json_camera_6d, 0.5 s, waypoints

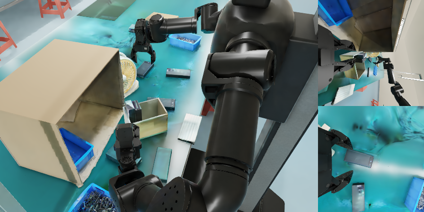R -88 -250 1429, 3 58 81, 99 10 -10, 83. L -121 78 933, -12 -49 86, 99 -8 9, 30. Camera 872, 0 -73 -69
{"right": {"position": [-0.088, -0.250, 1.429], "rotation": [0.140, -0.808, 0.573, 0.990, 0.098, -0.104], "gripper": 0.083}, "left": {"position": [-0.121, 0.078, 0.933], "rotation": [-0.021, -0.868, -0.495, 0.993, -0.076, 0.090], "gripper": 0.030}}

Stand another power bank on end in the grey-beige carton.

{"right": {"position": [-0.103, -0.237, 1.433], "rotation": [0.417, -0.672, 0.612, 0.909, 0.290, -0.301], "gripper": 0.084}, "left": {"position": [-0.121, 0.078, 0.933], "rotation": [-0.022, -0.868, -0.496, 0.993, -0.077, 0.091], "gripper": 0.030}}
